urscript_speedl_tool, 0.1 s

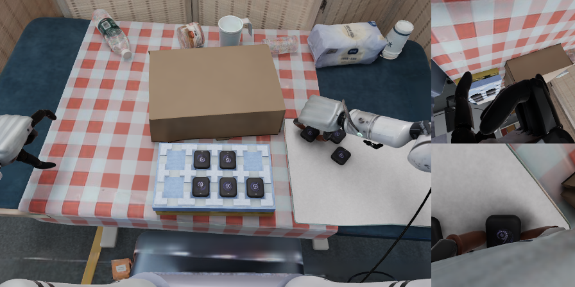R 284 698 443, 1 100 0, -73 1 69, 39, tips -5 90 127, -14 122 156, -17 76 90, -33 82 79, -47 83 64. L -364 591 341, 66 68 31, -8 -34 94, 98, tips 32 70 140, 41 157 143, 33 86 79, 49 84 69, 60 88 52. Camera 723, 2 87 50, 100 -2 0

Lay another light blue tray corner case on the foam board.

speedl(in_tool([0.000, -0.002, 0.026, 0.00, 0.00, 0.00]), a=5) # right
rq_move(206) # right
set_thumb([0.000, 0.000, 0.000]) # right
set_index([0.000, 0.000, 0.000]) # right
set_middle([0.000, 0.000, 0.000]) # right
set_ring([0.000, 0.000, 0.000]) # right
set_little([0.000, 0.000, 0.000]) # right
speedl(in_tool([0.000, 0.000, 0.000, 0.00, 0.00, 0.00]), a=5) # left
rq_move(0) # left
set_thumb([0.000, 0.000, 0.000]) # left
set_index([0.000, 0.000, 0.000]) # left
set_middle([0.000, 0.000, 0.000]) # left
set_ring([0.000, 0.000, 0.000]) # left
set_little([0.000, 0.000, 0.000]) # left
